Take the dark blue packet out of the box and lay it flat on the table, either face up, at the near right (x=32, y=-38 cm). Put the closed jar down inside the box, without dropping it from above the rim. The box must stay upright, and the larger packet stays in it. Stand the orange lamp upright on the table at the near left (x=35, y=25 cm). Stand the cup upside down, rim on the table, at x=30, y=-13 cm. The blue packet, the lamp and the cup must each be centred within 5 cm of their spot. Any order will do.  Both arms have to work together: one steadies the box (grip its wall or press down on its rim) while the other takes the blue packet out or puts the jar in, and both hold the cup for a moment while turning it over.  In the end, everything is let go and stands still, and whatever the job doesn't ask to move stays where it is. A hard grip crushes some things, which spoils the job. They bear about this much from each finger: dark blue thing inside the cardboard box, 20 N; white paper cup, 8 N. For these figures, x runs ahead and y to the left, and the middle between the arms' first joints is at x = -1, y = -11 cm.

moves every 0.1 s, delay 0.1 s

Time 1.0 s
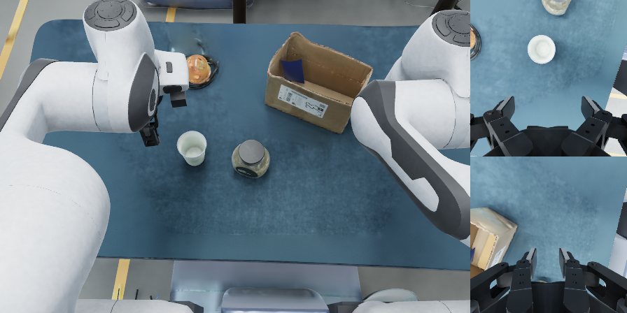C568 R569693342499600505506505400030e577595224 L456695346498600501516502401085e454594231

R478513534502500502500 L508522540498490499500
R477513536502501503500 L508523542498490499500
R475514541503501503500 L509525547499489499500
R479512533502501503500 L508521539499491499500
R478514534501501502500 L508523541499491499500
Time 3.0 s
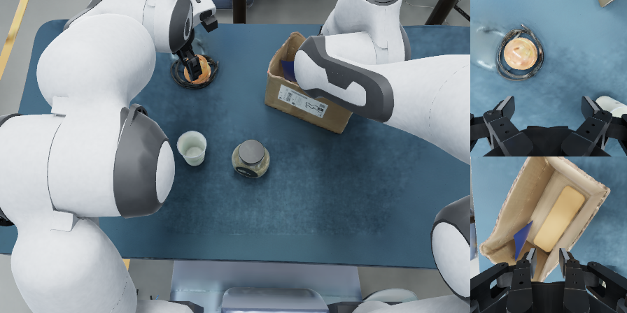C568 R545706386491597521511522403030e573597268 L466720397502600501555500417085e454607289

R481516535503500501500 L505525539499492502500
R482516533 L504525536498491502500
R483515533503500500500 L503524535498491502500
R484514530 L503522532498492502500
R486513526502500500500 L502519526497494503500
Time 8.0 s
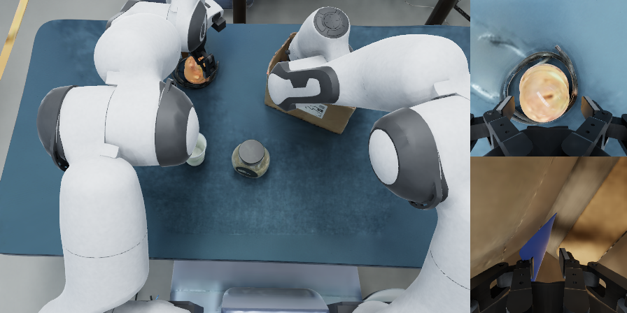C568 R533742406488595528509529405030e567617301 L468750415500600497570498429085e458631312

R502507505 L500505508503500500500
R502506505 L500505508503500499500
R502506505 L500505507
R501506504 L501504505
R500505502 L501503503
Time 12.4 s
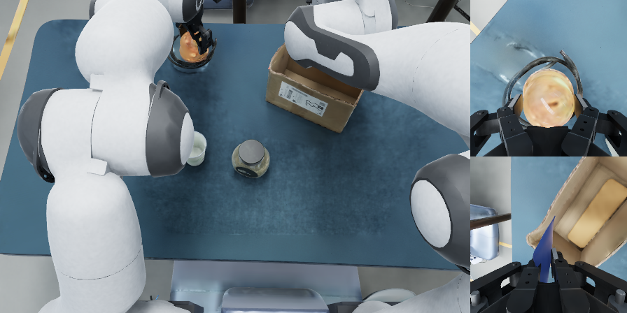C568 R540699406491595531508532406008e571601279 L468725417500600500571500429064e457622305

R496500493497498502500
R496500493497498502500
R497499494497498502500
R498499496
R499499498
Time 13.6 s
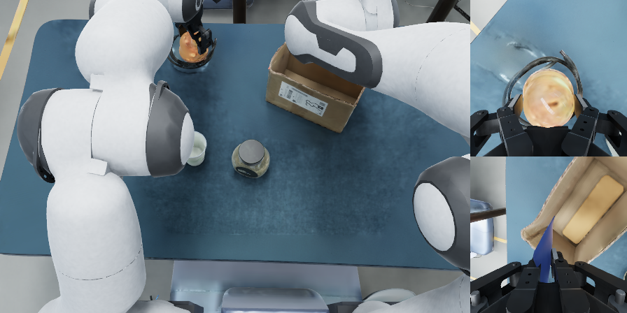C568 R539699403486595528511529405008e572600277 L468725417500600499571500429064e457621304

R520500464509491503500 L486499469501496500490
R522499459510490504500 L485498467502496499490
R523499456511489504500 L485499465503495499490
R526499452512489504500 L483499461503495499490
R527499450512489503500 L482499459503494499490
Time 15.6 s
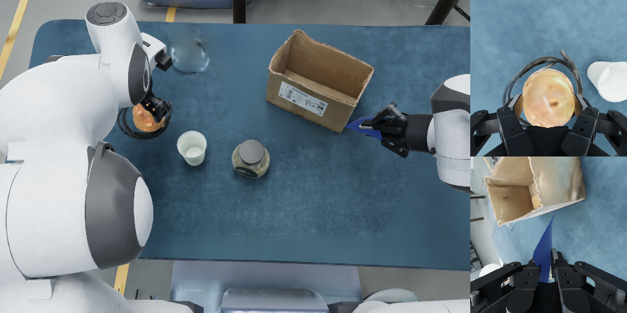C568 R569708348439568541546572448008e584594233 L442726366500600496583498445064e451597270

R512543471507488504500 L484504463504495500490
R514546471506488504500 L484507463504495501490
R516548471506488504500 L483510463504495501490
R517548472505488504500 L484512465504495501490
R518550472505488504500 L483515465504495501490
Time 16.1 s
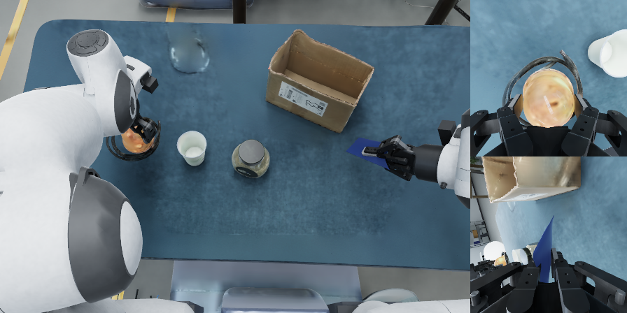C568 R572719337428558538547581466008e587593243 L436729352501600497587497450064e450595262

R520551474505488503500 L482517466504496502490
R520551475505488503500 L483517467504496502490
R519556479503490502500 L483521468503497502490
R517560482501492501500 L483524469503497502490
R514555486499494500500 L485521475503499502490
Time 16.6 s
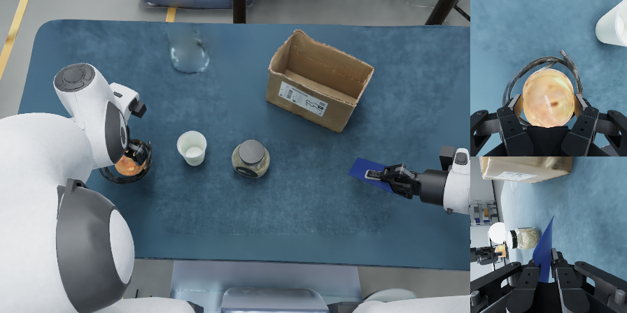C568 R576732329420549534546587482008e589596264 L431736340502600497590497457064e449594258

R510552490497496500500 L486526478503499502490
R507548493497497499500 L487532482503500502490
R505536495496498499500 L490534488503500502490
R504526495496498499500 L493536494502501502490
R504517495496499499522 L496528499
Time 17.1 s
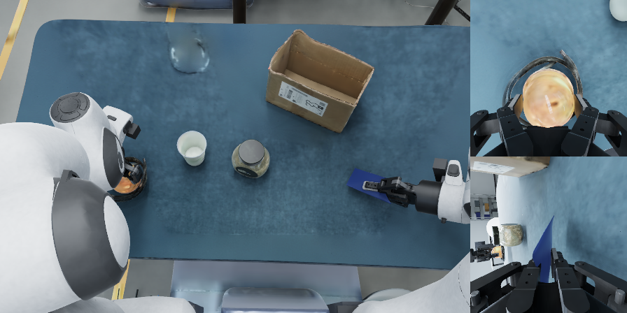C568 R578746327418548531546588485008e590604284 L427744332501600498591498460064e447595261

R505512495497500499522 L497520502
R505510494497500499518 L498512504502501501521
R504509494497500499509 L498507506503501501521
R517505489497500499500 L499504506503501501521
R530500485 L499503506503502501514
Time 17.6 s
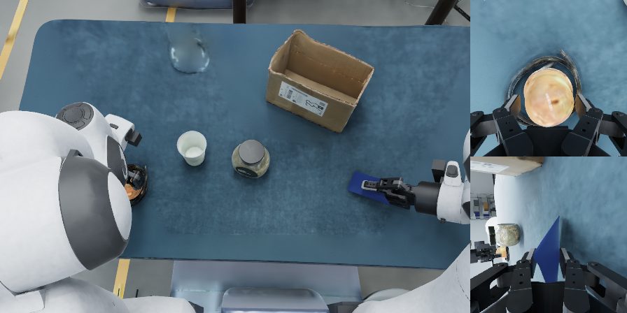C568 R579748327418549531546587484030e590606287 L426750331501600498592498460075e447597267

R529498486 L499503505502502501505
R532488492495502501500 L499503505
R532480498492505503500 L500504503
R520474512486509504500 L501493502
R509469525482513505500 L502481501
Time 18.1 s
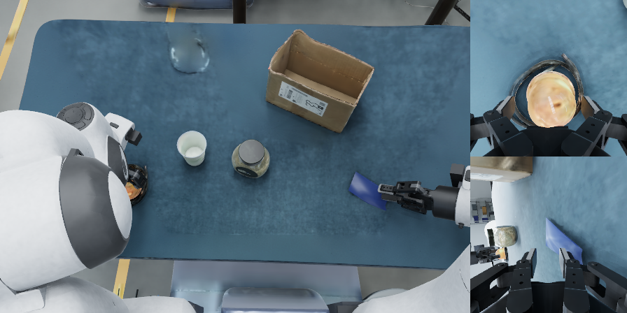C568 R589747325419550532545587478030e593606285 L426750332500600500591500459085e447597267

R498465533480515506500 L509470502500499500500
R492464537479516506500 L518461501500497500500
R491466537478516504500 L531461501499495500500
R491469537478516503500 L540463500499494500500
R492476528483513502500 L536472497498495500500
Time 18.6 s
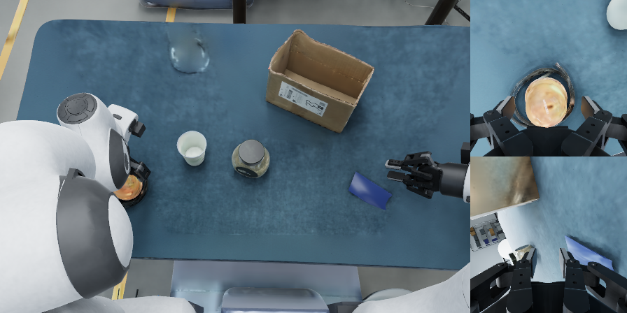C568 R590736337421550535531582452030e591602278 L431742335501600501592500460085e448595260

R493478527484514502500 L539479496498495501500
R494479528483515502500 L541484495498494501500
R495482524485514501500 L536487494498494501500
R494481528485514502515 L539488494498494501500
R494480531484515502515 L541487495498493501500
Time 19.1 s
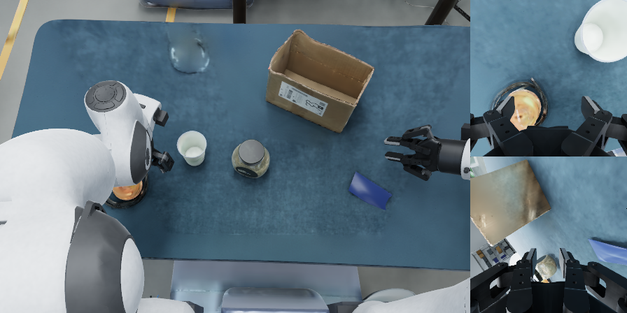C568 R588729347424553537519573434031e589599273 L445737338501600502594500465085e452594254

R495483526485513502512 L536487495498494501500
R495483529484514502500 L539486496498493501500
R495483532483515502500 L542485498498492500500
R496486528485514501500 L536486499498493500500
R496485532485514501500 L539486500497493500500
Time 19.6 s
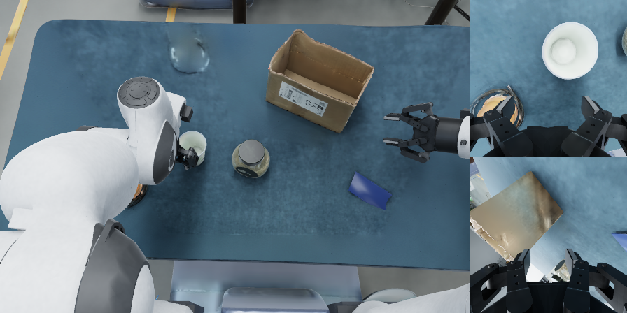C568 R587724357426556538506562422045e587598271 L458735339500600502595500469085e454593253

R496486534484515502500 L541486500497492500500
R497488530486514502500 L536487500497493500500
R497489533485515502500 L539487500498493501500
R497490535483516502500 L541488501497492501500
R498493531485514501500 L536490500497493501500
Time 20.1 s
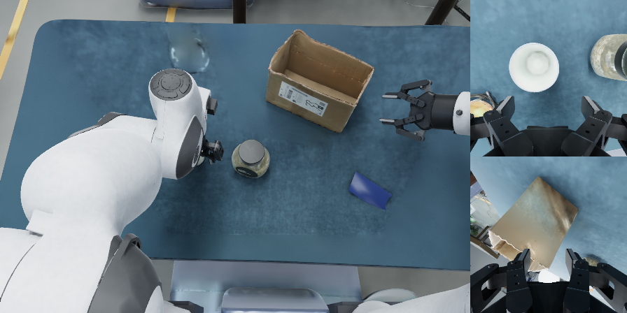C568 R585719368429559539490546412045e585598272 L473731341501600502597500475085e457593252

R498494535484514501500 L539490501497493501500
R499495537483515501500 L541491502497492501500
R500497532485513501500 L535493501497493501500
R500496535484514501500 L539493502497492501500
R500497534483514500500 L538493502497492501500
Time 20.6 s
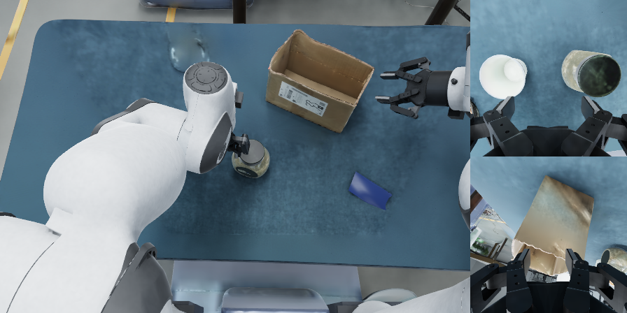C568 R583715380432562539474530408045e583599275 L488728343501600503598500481085e459594253

R501497532484513500500 L534493502497493501500
R500498530485512499500 L531495502497493501500
R500500527486511499500 L526496501497494501500
R500501523487510499500 L521498501497494502500
R501502520488509498500 L517498500497495502500
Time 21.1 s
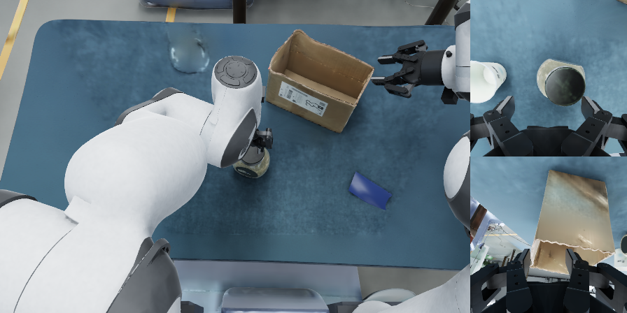C568 R582713390434565538461514409045e581601280 L500727344502600503599498487085e461594256

R502502516490507498500 L512498500497496502500
R501504513492507497500 L509500499497496503500
R500505510493506497500 L507501499497496503500
R498507509493506497500 L506503498497496503500
R498507508493506497500 L506503499498496503500
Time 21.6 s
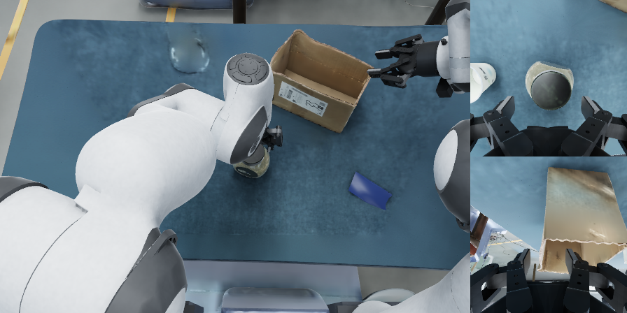C568 R581714394435567536455505411045e580603283 L505727345503600502599497490085e462595259

R498507509493506497500 L506503499498496503500
R500505508494505497500 L503502499499497504500
R501503506496504497500 L501500500499498504500
R503501505497504496500 L499499500499498503500
R504500504498503496500 L498498500499498503500
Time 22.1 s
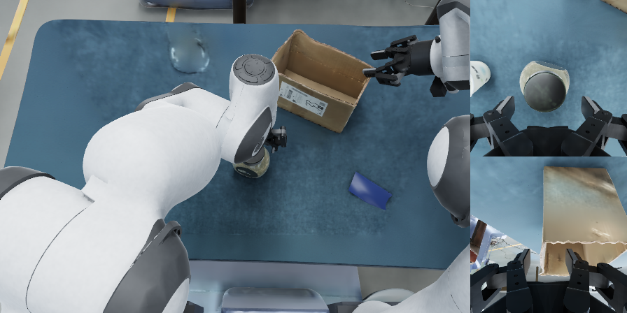C568 R579716395435568535453500412045e579604285 L507729345503600500600497492085e463595261

R504499504498503496500 L498498499499498503500
R503499504498503497500 L498498499499498503500
R502499503498502497500 L498498499499499503500
R501499501 L498498499
L498498499
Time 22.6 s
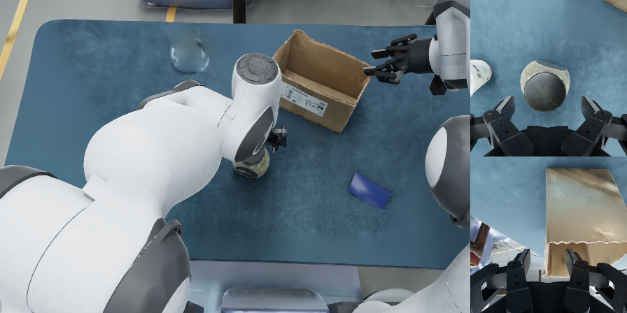C568 R579716397438570535450500413045e579604285 L507729345501600500600499494085e463596262

R502499499 L498499500
R502499498
R502499498
R501499498
R499499498
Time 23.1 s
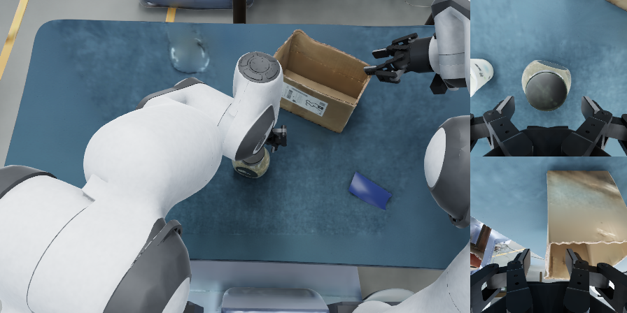C568 R580716397439571535450500413045e578604285 L507728345500600500600500494085e463596262

R498499498
R498499498
R499499498
R499499498
R500499498
R493506502 L499513502
R486513506500499501500 L498526504
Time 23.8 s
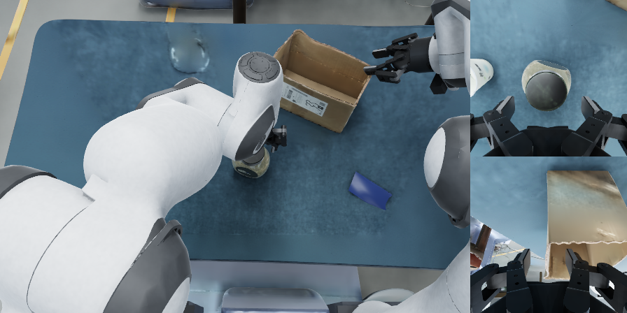C568 R580716397439571535450500413045e578604286 L507728345500600500600500494085e463596262

R481518509 L498535503
R479523513 L500541504
R480525516 L502533503
R483526519 L504522503
R490520518 L504511503502499498460
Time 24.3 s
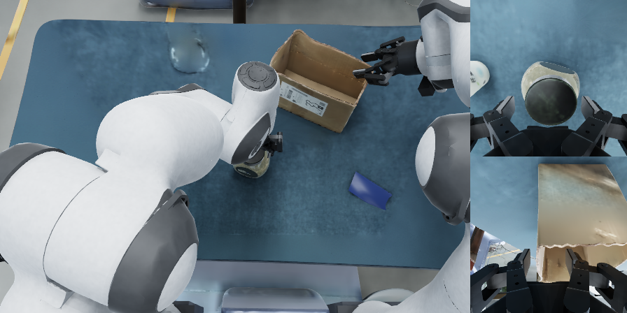C568 R574720397437571533452497413045e577606288 L505738345499600498600501493085e464598269

R495515516503500499500 L504503504503499498460
R500509514503501499500 L504500505503499498460
R501506513503501499500 L504500504503499499460
R501505512503501499460 L502501502502499499460
R501505512503501500460 L501503500501499499460
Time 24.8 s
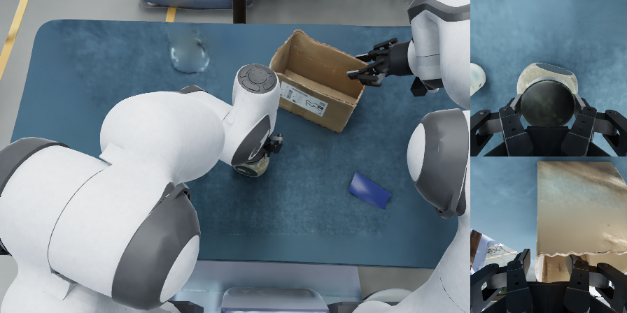C568 R572723398438571532452498412043e575608290 L506739346499600499600501493061e464598271

R500506510503501500460 L501488500501499499460
R500506507502500500468 L501473500501500499460
R501504504501500500478 L501472500
R502501502500500500487 L500459499
R502500500500500500493 L500450496
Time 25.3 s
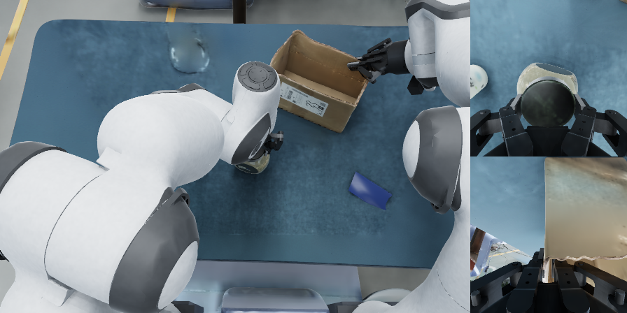C568 R571725401438570535451500413007e575609292 L506736347500600501600500494061e464598268

R502500499500500500493 L500446495
R502500499500500500493 L501441494
R502500499 L502440493
R502500499 L502443492
L502446492
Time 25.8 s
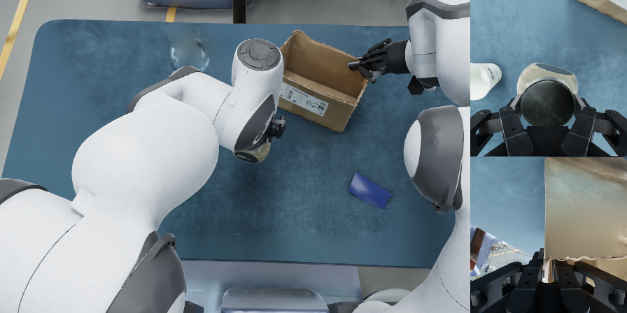C568 R571725401438570535451500413007e575609292 L506720348499600502600501495061e462595257

L502451491
L502457491498501499490
L502464492497501499490
L502472492497502498490
L503476492497502498490
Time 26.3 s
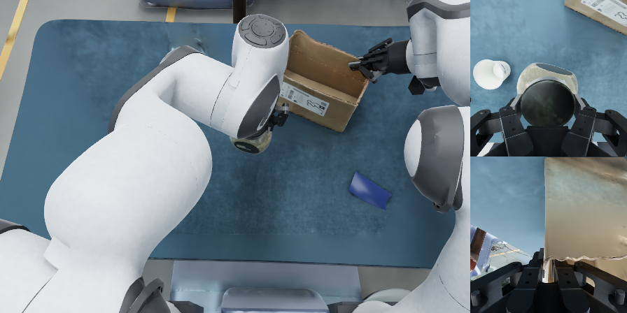C568 R572725401438570535451500413007e575609292 L506705348498600502600502495061e460593248

L503479493497502498490
L502480493497502498490
L502481493497502498490
L502481493498502498490
L501481493498502498490
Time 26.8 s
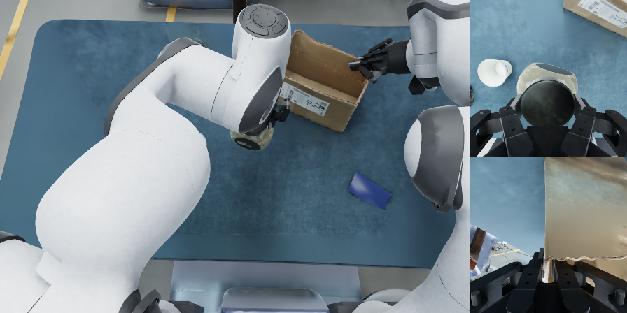C568 R572725401438570535451500413007e575609292 L506701347498600502600502495061e459593246

L501481493497502498490
L501484492497502498490
L501487493497502498490
L502490493497502498490
L502491493497502498490
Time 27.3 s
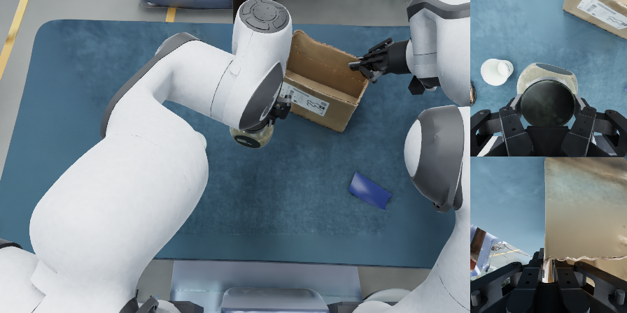C568 R572725401438570535451500413007e575609292 L506698347498600502600502495061e459593244

L502492493497502498490
L502491493497502498490
L501492494
L500494496
L499497498
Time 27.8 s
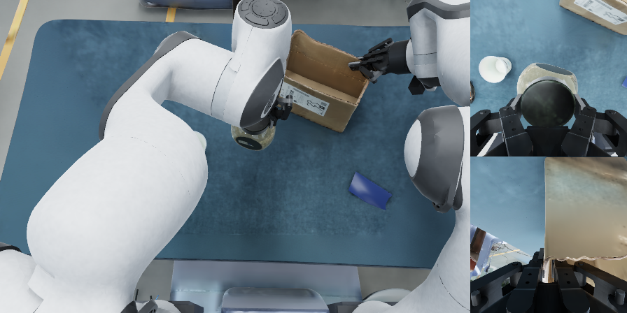C568 R572725401438570535451500413007e575609292 L507696346500600500600500493061e459593244

hold
L498501501
L498502501
L499502501
L500502500
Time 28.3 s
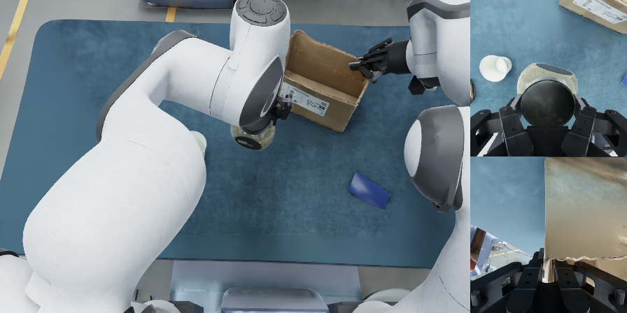C568 R572725401438570535451500413007e575609292 L506695346500600500600500493061e459593243

L501502500
L501502500
L501502500
L501502500
L501502500
L510498511
L518494523
L520492527501499500490
L525491535
L527491540
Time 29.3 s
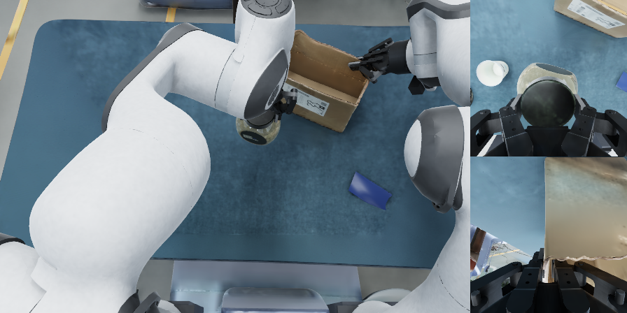C568 R572725401438570535451500413007e575609292 L510694349502600500600498492061e460593247

L528491545500497502490
L521494536499498503490
L522496538499498503490
L524498540500498503490
L528498545500498503490
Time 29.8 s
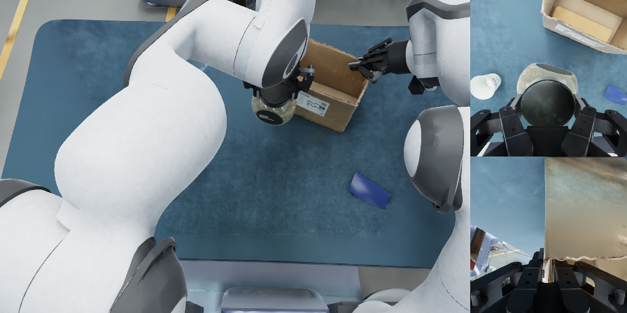C568 R572725401438570535451500413007e575609292 L518692361502600500600498493061e462595259

L523499536500498502490
L525499537500498502490
L526500539500498503490
L530498543501498503490
L525498535501498503490
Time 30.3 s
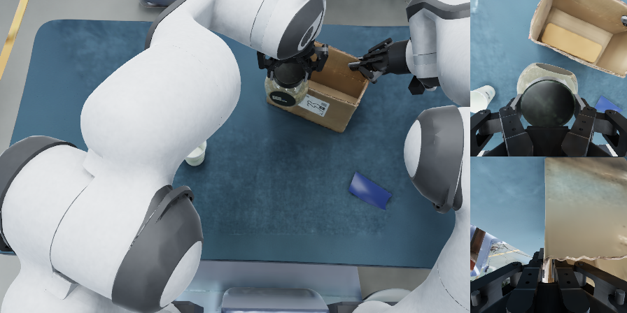C568 R572725401438570535451500413007e575609292 L526692372502600499600498494061e465599272

L527499537501498503490
L528500539501498503490
L531499545501498503490
L526499537501498502490
L526505538501498502490
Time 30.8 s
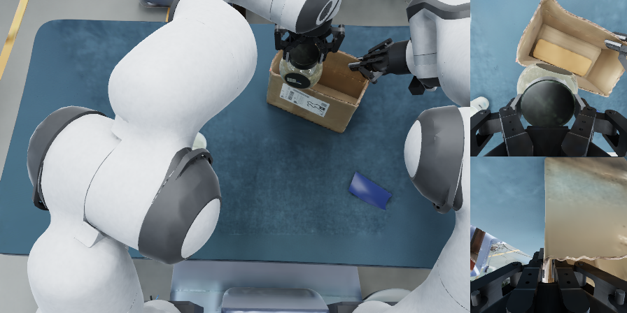C568 R572725401438570535451500413007e575609292 L534691383502600499600498494061e469606284

L527510540501498503490
L526512540501498503490
L522525533502498503490
L515537525502497503490
L509539516502497503490
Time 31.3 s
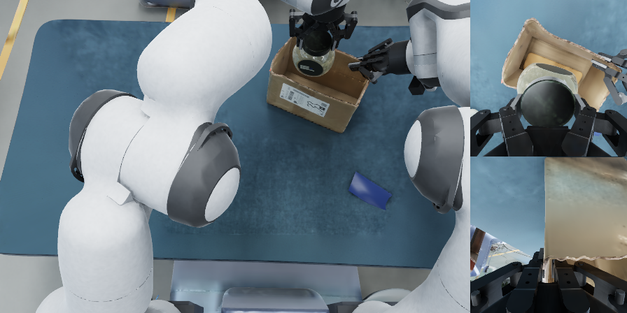C568 R572725401438570535451500413007e575609292 L542696393503600498600497494061e474615295

L506543513503498503490
L505543512504498502490
L505542511505498502490
L504545509505498502490
L503547507505499503490
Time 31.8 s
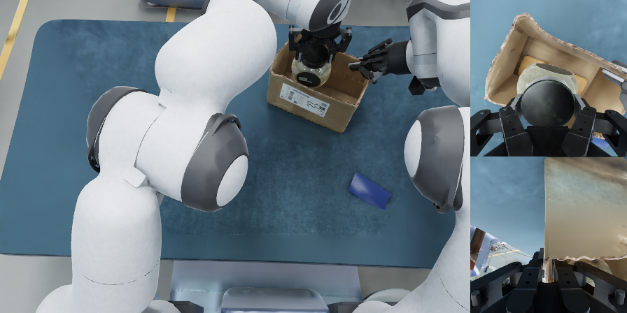C568 R572725401438570535451500413007e575609292 L543712395502600496600498495061e477622300

L503546506505499503490
L503547506505499503490
L503548506505499502490
L502534506505499502490
L502529506505499502490
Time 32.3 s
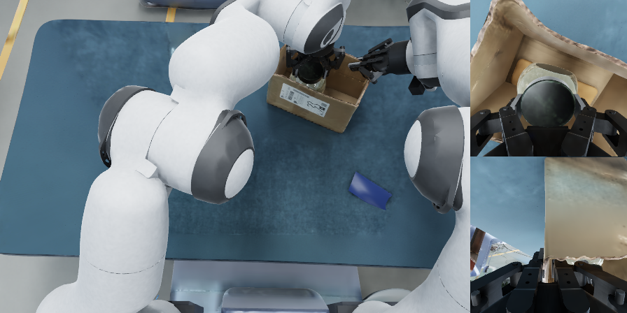C568 R572725401438570535451500413007e575609292 L543729395502600496600498495061e478627304

L502524506505499502490
L502516506505499502490
L503510506505499502490
L503507506505499502515
L503506506505499502515
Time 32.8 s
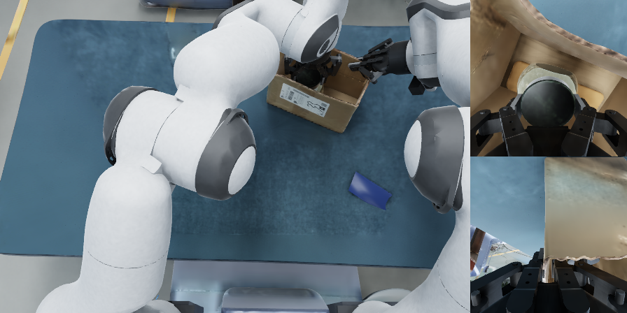C568 R572725401438570535451500413007e575609292 L543735395502600495600498495061e479629305

L503506506505499502515
L502506505505499503509
R500500500500500500537 L502491503504499502500
R500500500500500500537 L502474501
R500499501500500500535 L500466501
